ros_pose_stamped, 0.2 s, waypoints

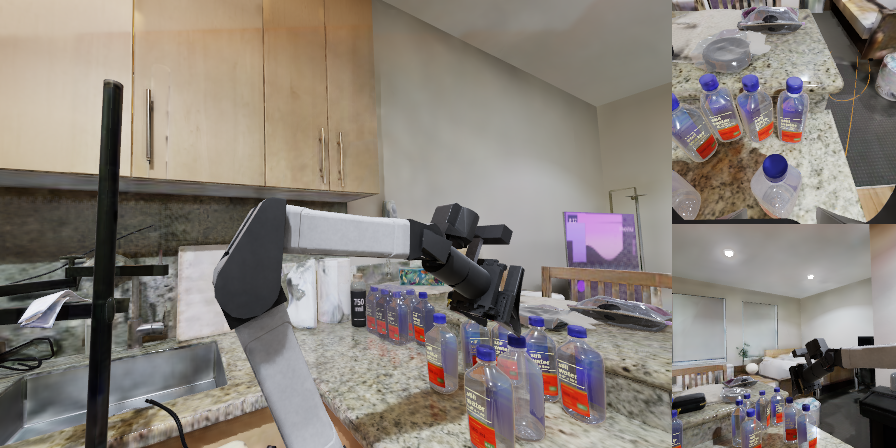R 364 -20 210, 86 -5 -50, -5 -100 0, 59. Camera -128 -317 376, 48 87 6, 88 -48 -3
pose: {position: {x: 0.3642, y: -0.0200, z: 0.2103}, orientation: {x: 0.866, y: -0.022, z: 0.499, w: 0.014}}
gripper: {position: 0.0587}

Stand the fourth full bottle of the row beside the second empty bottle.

pose: {position: {x: 0.3988, y: -0.0285, z: 0.2175}, orientation: {x: 0.873, y: -0.022, z: 0.487, w: 0.015}}
gripper: {position: 0.0581}
